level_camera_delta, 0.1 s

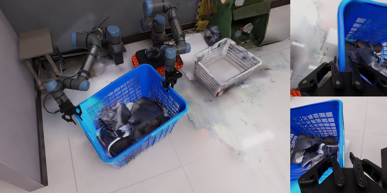R -476 1280 685, 43 80 -43, -81 13 -57, 45. L 174 1293 961, 5 94 -35, -80 -17 -57, 44. Camera 1650, -1 82 57, 100 1 0

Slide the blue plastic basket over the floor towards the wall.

R497504499500500500499 L498505500500500500501
